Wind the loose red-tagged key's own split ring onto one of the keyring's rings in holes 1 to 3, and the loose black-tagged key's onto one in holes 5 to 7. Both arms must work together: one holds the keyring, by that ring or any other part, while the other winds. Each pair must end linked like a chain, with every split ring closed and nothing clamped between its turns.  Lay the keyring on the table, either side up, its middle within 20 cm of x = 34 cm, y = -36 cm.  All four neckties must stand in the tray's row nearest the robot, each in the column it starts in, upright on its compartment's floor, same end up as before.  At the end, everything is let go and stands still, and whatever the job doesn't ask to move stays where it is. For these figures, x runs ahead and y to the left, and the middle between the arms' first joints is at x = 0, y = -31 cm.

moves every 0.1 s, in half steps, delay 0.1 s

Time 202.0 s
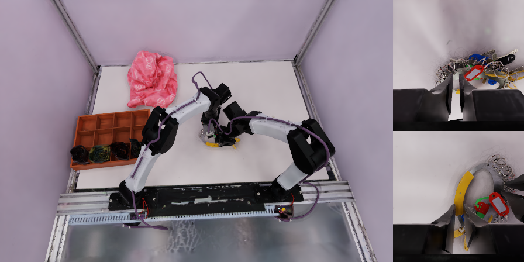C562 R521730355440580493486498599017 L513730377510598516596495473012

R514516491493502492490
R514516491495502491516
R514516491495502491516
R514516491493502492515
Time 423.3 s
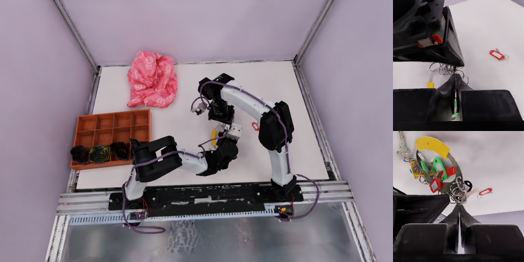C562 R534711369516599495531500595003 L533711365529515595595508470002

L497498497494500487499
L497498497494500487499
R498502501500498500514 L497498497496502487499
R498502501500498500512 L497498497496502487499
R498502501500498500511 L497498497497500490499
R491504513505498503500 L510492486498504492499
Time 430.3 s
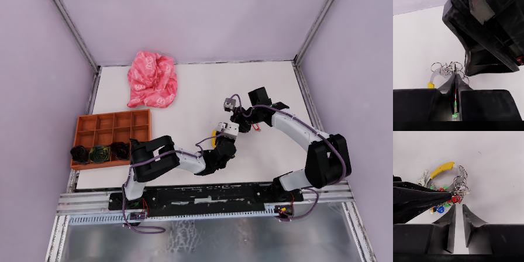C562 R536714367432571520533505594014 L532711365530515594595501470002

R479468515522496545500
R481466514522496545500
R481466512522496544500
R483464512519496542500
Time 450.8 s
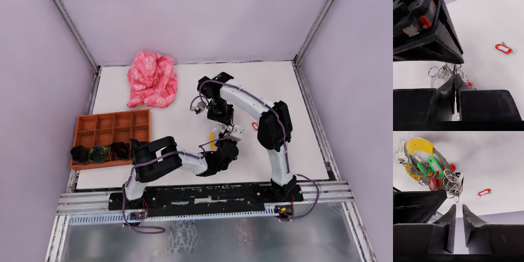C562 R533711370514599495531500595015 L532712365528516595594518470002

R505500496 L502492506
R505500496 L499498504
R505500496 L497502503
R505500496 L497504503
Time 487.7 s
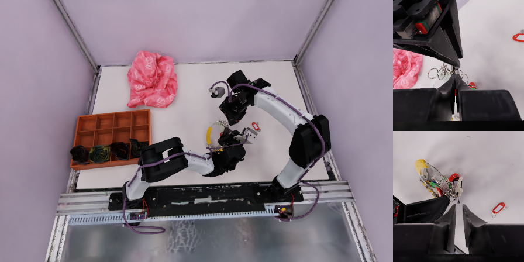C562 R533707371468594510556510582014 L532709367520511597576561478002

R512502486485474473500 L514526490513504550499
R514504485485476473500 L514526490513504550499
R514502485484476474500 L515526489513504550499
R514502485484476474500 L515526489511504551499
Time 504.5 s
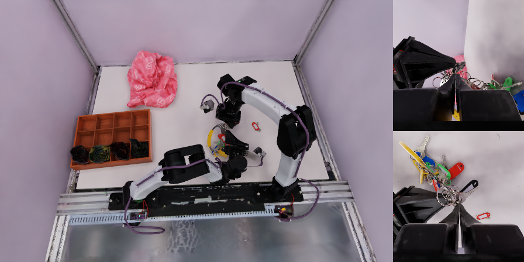C562 R533714369477597492516512598003 L534715365516503599507600496002

R509526495491502499498
R509526495491502499498
R509526495491500499498
R508524493491502499498
R509524495491502499498
R509524495491502499498
R509524495491500499498
R507522496491500499498
R507518496492502500498
R505514496494502500498
R503512497494502500498
R504508499494500500498
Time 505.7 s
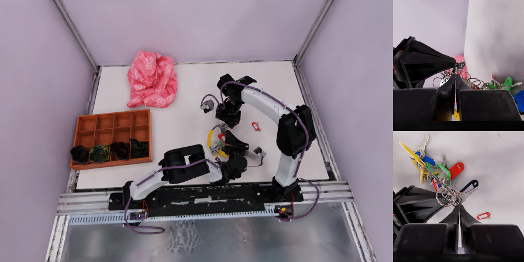C562 R533714369477597491516512598003 L533715365516503599506600496002

R502504499494502500498
R502504499
R502506499
R501508498
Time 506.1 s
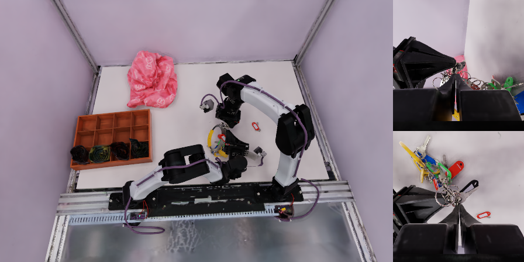C562 R534714369478597490516513598003 L534715365516503599507600496002

R500508500
R500508500
R500508500
R500508500
R500508500
R500508500
R500508500
R500508500
R500508500
R500508500
R500508500497500503514
R500508500497500503508
R498508501497500503506
R491500499499500509500 L502520501497502505499
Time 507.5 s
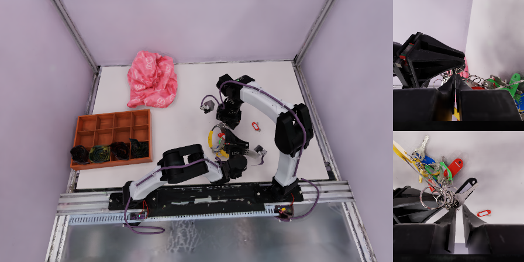C562 R536716369484598489518514597011 L532710365513500599512599498002

R481494500500500513500 L510538499497506511499
R481492500502498512500 L510544499496506514499
R479492500502498512500 L510542499496506514499
R479492500502498512500 L508542500496506514499
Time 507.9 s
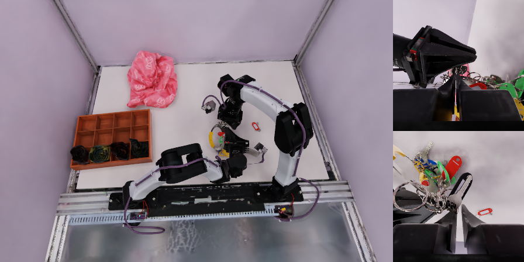C562 R537716369483598488519515597010 L532709365512500599513599498002

R482492501502498512500 L508540500496506514499
R482490501502498512500 L508538500496506514499
R486490502503500510500 L508530498497506511499
R492490502504500505500 L506520498499504509499
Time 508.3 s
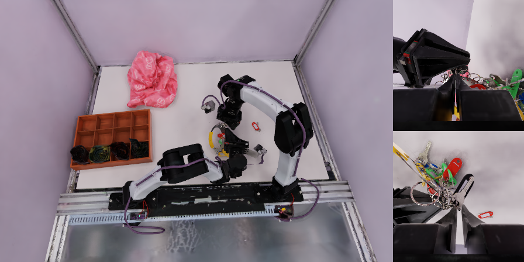C562 R535716369479597487518517597010 L533713365513502599509600497002

R497490503 L504510499
R501492502 L504504499
R501494502
R502496501
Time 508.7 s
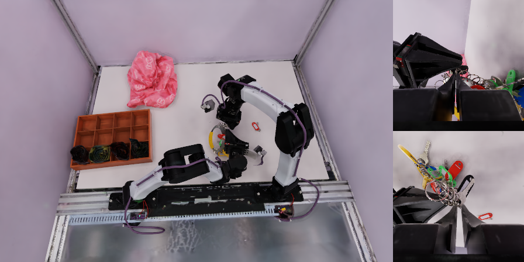C562 R534715369477597488517516597010 L533714365514502599508600497002

hold
hold
hold
hold
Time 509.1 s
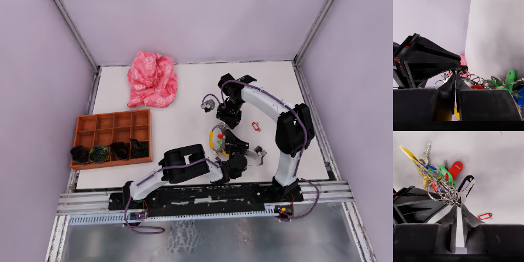C562 R534715369477597489517516597010 L533714365515502599507600497002

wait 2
R502500501502500501500
R502498501503502503500
R502496501505502509500
R502494501504504513500
R502494501503506518500
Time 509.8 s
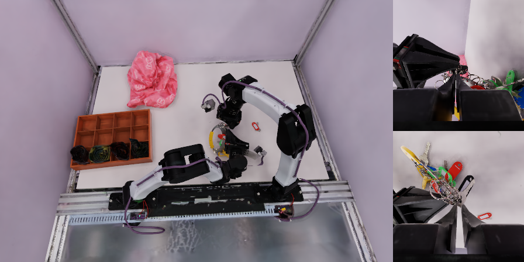C562 R534714369475596491517513598010 L534714365515502599507600497002

R502494501503508522500 L498500499
R502496499502506527500 L495498497
R504496499503506530500 L493500498
R506496498506504532500 L493500498
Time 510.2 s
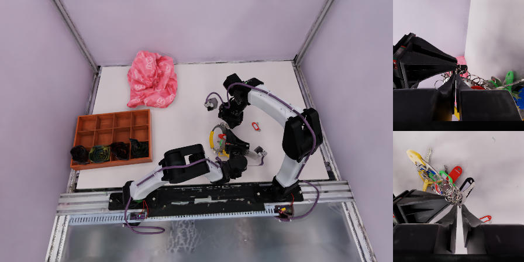C562 R534713369464593496519512598010 L534714365516502599507600497002

R506496500506504532500 L491500499
R507496502507502531500 L492500500
R505498503507502531500 L492500500
R507502502507502531500 L492500500
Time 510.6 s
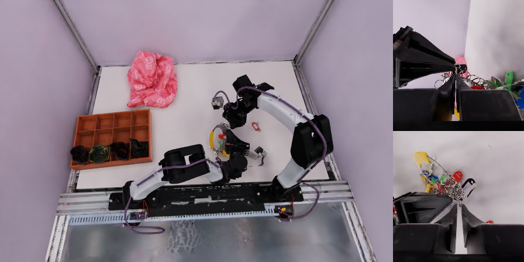C562 R534712368450586501519510598010 L534714365517502599507600497002

R507502504507502531500 L492500500
R507504504507502531500 L494500500
R507504504507502531500 L494500500
R506506505507500531500 L494500500
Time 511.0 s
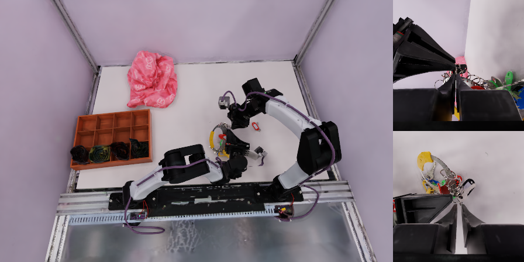C562 R535712368437578505519509598010 L534714365516502599507600497002

R506504505507500531500 L494500500
R506504505507500531500 L496500499
R506504505510500533500
R504502505507500523500
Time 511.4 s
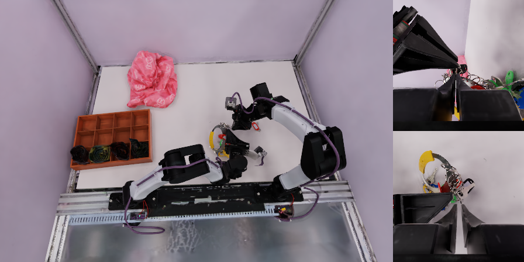C562 R536713367427568508519508598010 L534714365515502599507600497002

R502498508505500515500
R500498508502500508500
R504502505
R507506504
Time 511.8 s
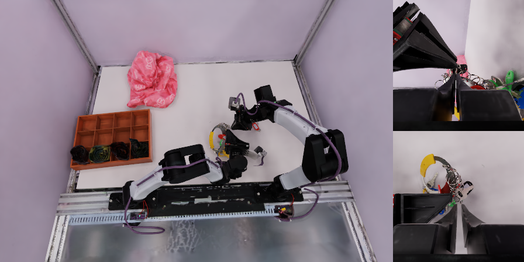C562 R535712368423562510518506598010 L534714365515502599507600497002

R509508501
R509508501
R506508500
R504508499
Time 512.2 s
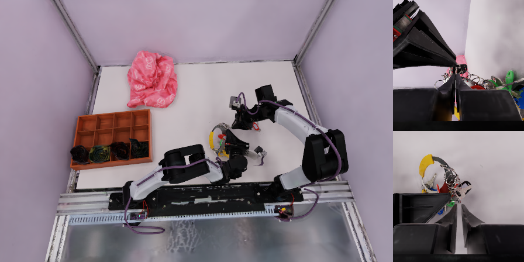C562 R535712369422562511519506598010 L534714365515502599507600497002

R501508498
R501508498
R501508498
R501508498
R501506498
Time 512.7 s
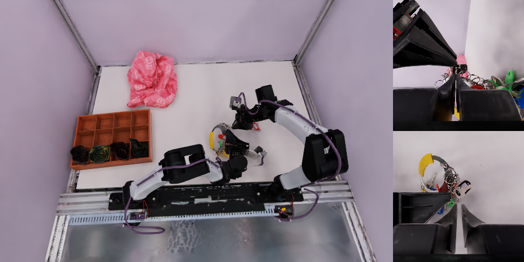C562 R536712368422562511518507598010 L534714365515502599507600497002

R501504498
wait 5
R498498499504498493500
R494498500507498488500
R491496499509498481500
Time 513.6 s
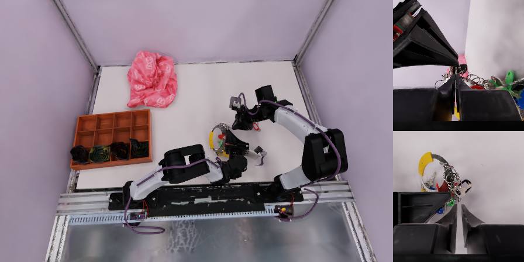C562 R536713368423563510519507598010 L534714365515502599507600497002

R490494503511498476500
R491490505512498478500
R495484510513500481500
R494482514513502488500 L502498501
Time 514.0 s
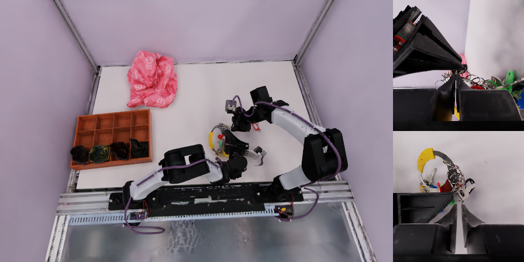C562 R534715367429569509516504599010 L533715365514502599506600497002

R492480515510502493500 L502498501
R492478515511502495500 L502498501
R493476517510502497500
R493476517510502497500
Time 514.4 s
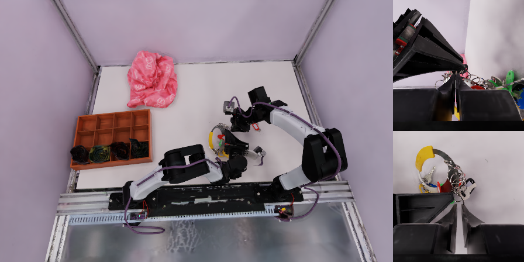C562 R534715367430571510516502599010 L533715365514502599506600497002

R493476517510502497500
R493476517510502497500
R494478514508502500500
R496484507
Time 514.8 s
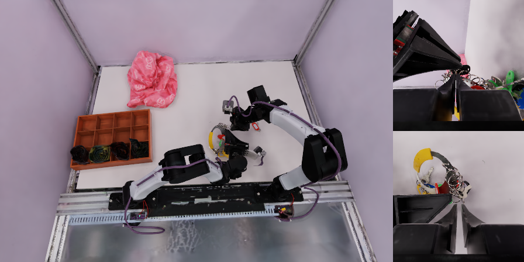C562 R533713368431571511516499599010 L533715365514502599506600497002

R501492504
R502494501
R501496502
hold
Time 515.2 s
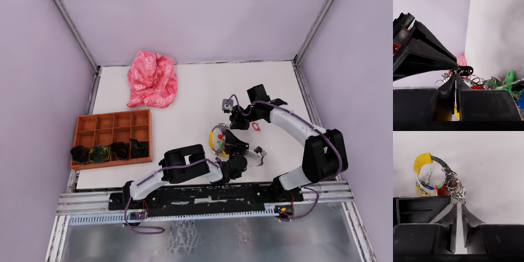C562 R533712369431571513517498599010 L533715365515502599506600497002

hold
hold
hold
hold
hold
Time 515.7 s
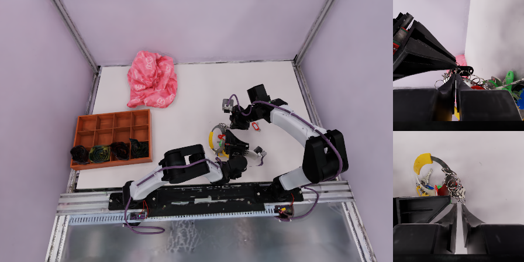C562 R533712369431571513517498599010 L533715365515502599506600497002

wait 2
R504500501
R508500500
R516498497
R522498495
R529496491
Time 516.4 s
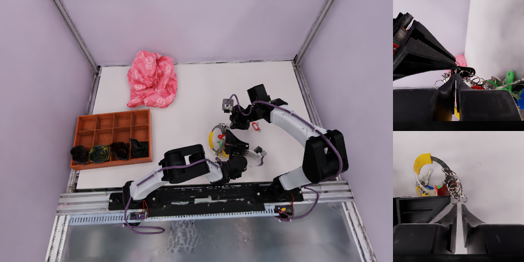C562 R534712369431571514517498598010 L533715365515502599507600497002

R534498488
R547510482491496490500
R556522477485496479500
R556534477481496472500
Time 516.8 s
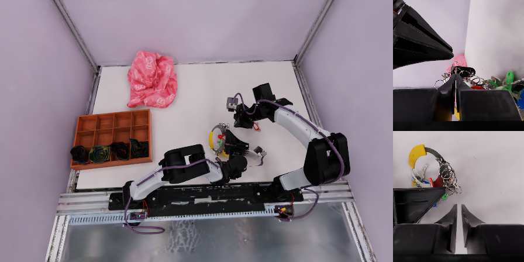C562 R539711369433573515519497598010 L533715365515502599507600497002

R555542483482496468500
R545558488484496467500
R535566491484498469500
R524566497487498472500
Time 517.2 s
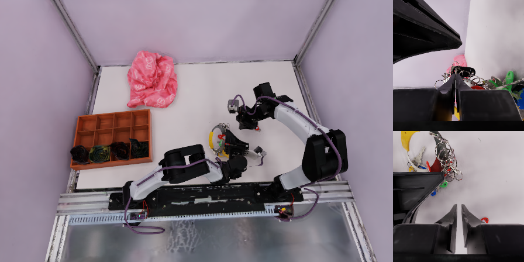C562 R545716369443581512518499598010 L533715365515502599507600497002

R518564499489498476500
R512550498492496481500
R509546501495496485500
R507542502496498487500
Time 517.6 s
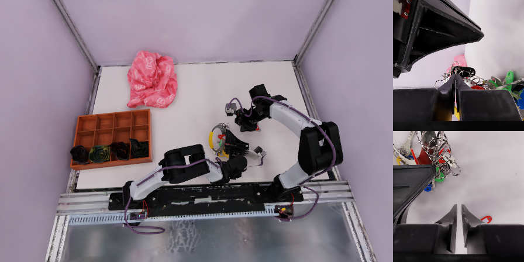C562 R547722370450586509519501598010 L533715365515502599507600497002

R506542500496498487500
R505542496494498487500
R506540494493498490500
R507540489493498492500
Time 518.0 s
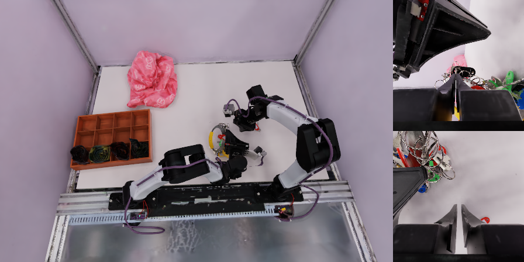C562 R546725371453588510518499598010 L533715365515502599507600497002

R507542489492498494500
R506544486492498494500
R507540483490498495500
R507536481490498495500
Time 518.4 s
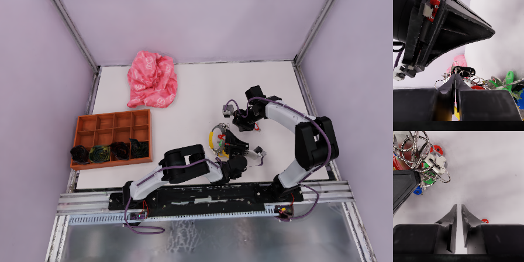C562 R546727372454588510518498598010 L533715365515502599507600497002

R507528481493498496500
R507528481493498496500
R506528479490498495500
R507526481490498495500
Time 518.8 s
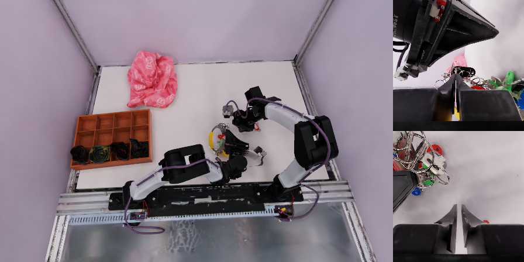C562 R547728372454588510518498598010 L533715365515502599507600497002

R507522483493498496500
R506516486493498496500
R505508490
hold
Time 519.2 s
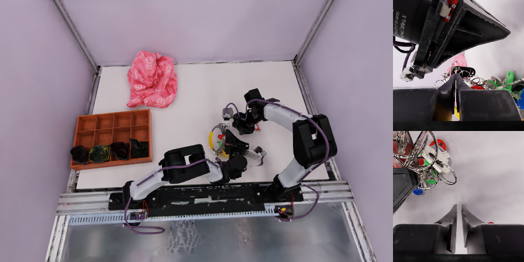C562 R547731370456589507518501598010 L533715365515502599507600497002

hold
hold
hold
hold
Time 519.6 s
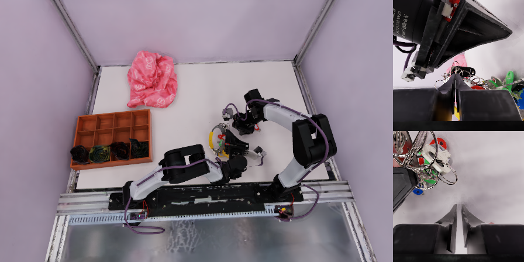C562 R547731370456590506517502598010 L533715365515502599507600497002

hold
R499496502
R497496503
R497496505
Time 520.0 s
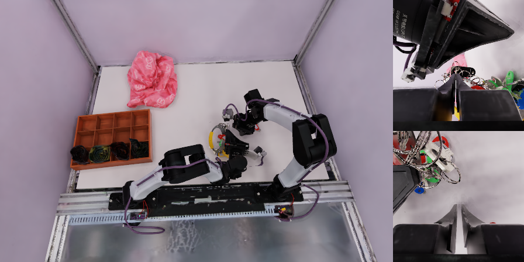C562 R548731369456590505517502598010 L533715365515502599507600497002

R497496505
R497496505
R497496505
hold
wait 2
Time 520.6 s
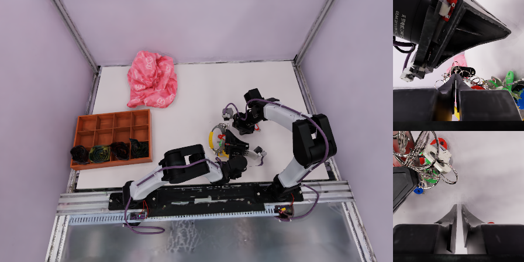C562 R547731370456590506517502599010 L533715365515502599507600497002

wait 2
R499500496501502502500
R498500494501504504500
R497498490502506506500
R496496487502506508500
R495492483504510511500
R492488481505510515500
R488486483506512519500
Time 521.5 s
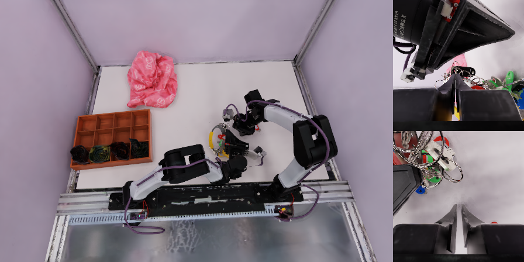C562 R548731368456589507520502598010 L533715365515502599507600497002

R484488482506512521500
R485494484506512519500
R485498486506512519500
R486500488506512519500
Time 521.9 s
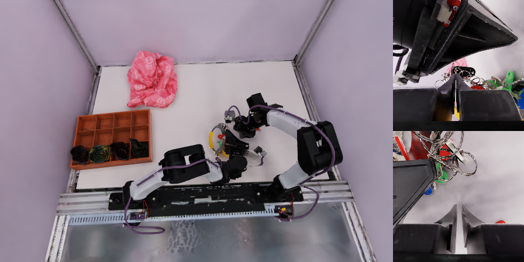C562 R547731365452587511524502597010 L533715365515502599507600497002

R486502488506512519500
R484502488506512521500
R484500490506512521500
R486496496505508517500
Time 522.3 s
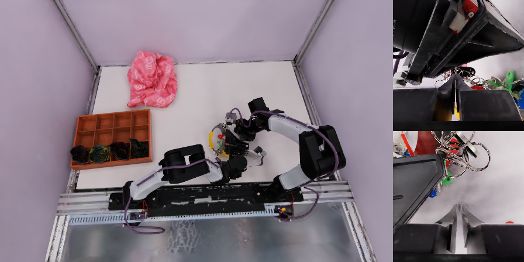C562 R546733362448584513528502596010 L533715365515502599507600497002

R488492502507506515500
R489492505506504513500
R490492503505504511500
R491494499503502510500
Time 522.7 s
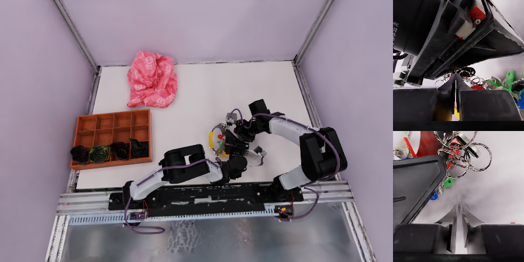C562 R546732363446583515530501595010 L533715365515502599507600497002

R493494498503502510500
R495494497502502508500
R496496499502502506500
R496498501
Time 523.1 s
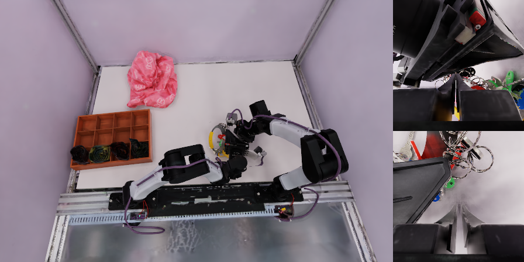C562 R544732362443581517530501595010 L533715365515502599507600497002

hold
hold
hold
R504504499
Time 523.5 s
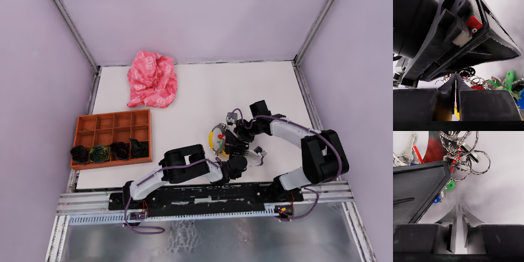C562 R544731363443580517530501595010 L533715365515502599507600497002

R504504499
R504504499
R502502499
R502502499
R504500501498498501505
R507496504497498503505
R509490508494496508500
R510484512491492511500
R509476516488488514500
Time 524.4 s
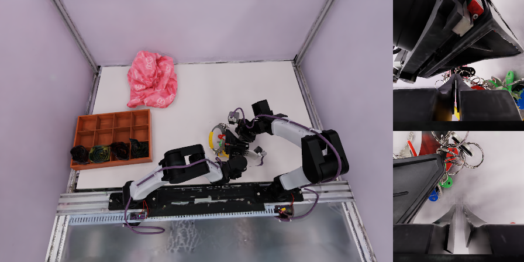C562 R546731363441579516532504595014 L533715365515502599507600497002

R508466520489486518500
R506462519486484521500
R504460513482484524500
R495460510479484527500
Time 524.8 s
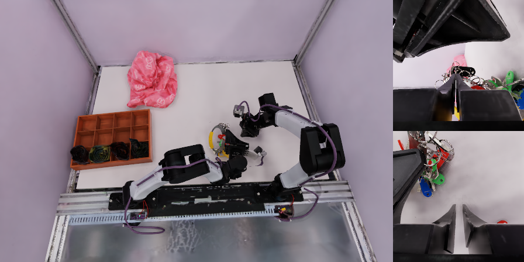C562 R549727369434574511529512595014 L533715365515502599507600497002

R487460506477486528500
R482460503475486528500
R480458504473488529500
R482458503473488529500
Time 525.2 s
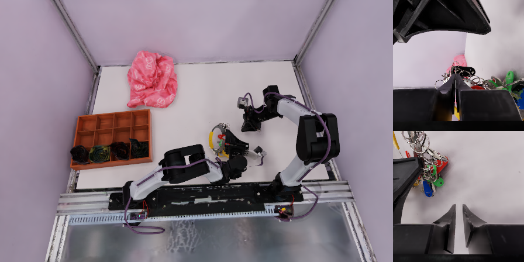C562 R548723373426567502523523594014 L533715365515502599507600497002

R484458503473490529500
R483456499473490529500
R483456499473492529500
R483456499473492529500
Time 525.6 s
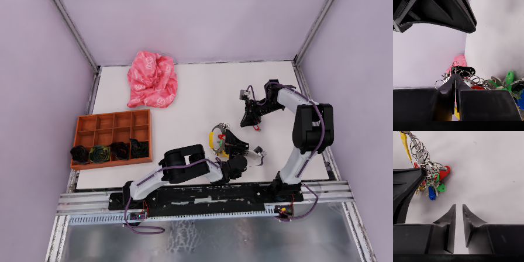C562 R547719377419558494517534592014 L533715365515502599507600497002

R484456501473492527500
R479456492467494529500
R473458481463496530500
R469458466456498532500
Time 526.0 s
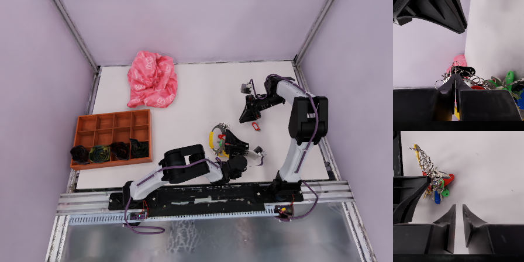C562 R545715379413547486511546588014 L533715365515502599507600497002

R468458464455500531500
R472460469462500526500
R472466475473502521500
R473470481480502517500
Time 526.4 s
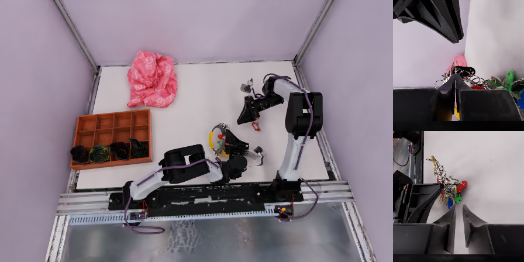C562 R542713375408535480505561579014 L533715365515502599507600497002

R479474487486500510500
R477482486488500508500
R474486483489498505500
R472490483489498505500
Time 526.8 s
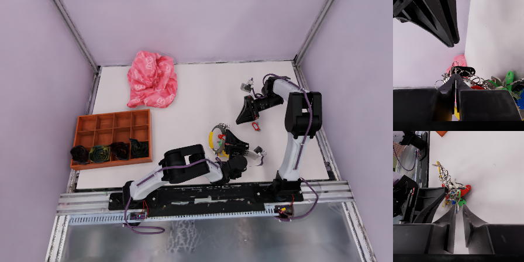C562 R540711375407532480504562578014 L533715365515502599507600497002

R472494483491498505500
R478492488493500504500
R484490490493500504500
R487486491495500504500
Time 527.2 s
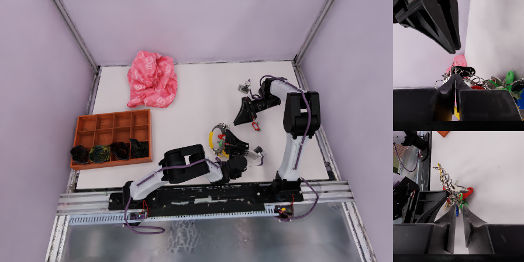C562 R538713374407531479503563577014 L533715365515502599507600497002

R489484491495500504500
R489484491
R489484491
R491486490
